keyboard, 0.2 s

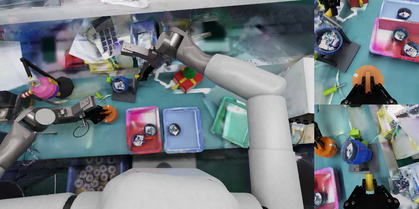R -108 737 341, -52 85 -7, 15 17 97, 18. L -267 767 174, 61 76 23, 33 3 -94, 12. Camera 855, -3 96 27, 100 4 0

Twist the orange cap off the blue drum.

R> x18 L> a1 f6 x12
